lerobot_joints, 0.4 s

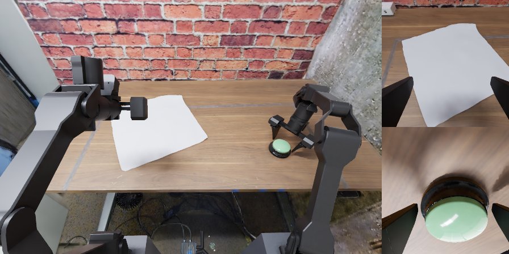R joints -18 135 114 -79 -7 34, 397 -358 31, -15 17 -97, -80 -60 1, 85. L joints 0 70 73 -44 1 1, 354 246 280, 76 -2 -65, -3 -100 -1, 86. Camera -73 37 642, 69 0 -73, -2 -100 -1
{"right_j1.pos": -18.2, "right_j2.pos": 135.4, "right_j3.pos": 113.6, "right_j4.pos": -79.3, "right_j5.pos": -6.8, "right_j6.pos": 34.2, "right_grip.pos": 99, "left_j1.pos": 0.3, "left_j2.pos": 70.2, "left_j3.pos": 73.4, "left_j4.pos": -43.9, "left_j5.pos": 1.2, "left_j6.pos": 1.3, "left_grip.pos": 100}

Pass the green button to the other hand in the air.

{"right_j1.pos": -18.2, "right_j2.pos": 135.2, "right_j3.pos": 113.3, "right_j4.pos": -79.1, "right_j5.pos": -6.7, "right_j6.pos": 34.2, "right_grip.pos": 80, "left_j1.pos": 0.3, "left_j2.pos": 70.2, "left_j3.pos": 73.4, "left_j4.pos": -43.9, "left_j5.pos": 1.2, "left_j6.pos": 1.3, "left_grip.pos": 100}
